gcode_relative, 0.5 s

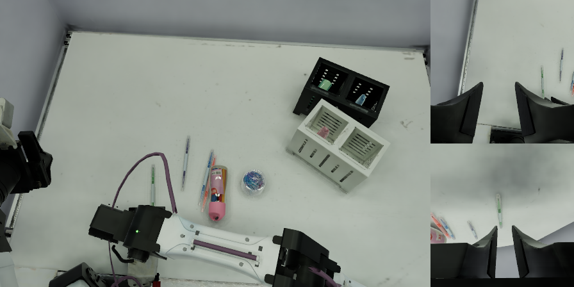R 181 209 61, 22 17 -96, -12 98 14, 24. L 226 394 266, 82 10 -57, 13 -99 1, 51. Camera 20 51 845, 41 2 -91, 6 -100 1

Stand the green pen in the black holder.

T1 G91 G1 X-0.4 Y-0.2 Z-0.9 A-0.2 B0.0 C0.1 S24.3
T2 G91 G1 X0.0 Y0.0 Z0.0 A0.0 B0.0 C0.0 S50.4
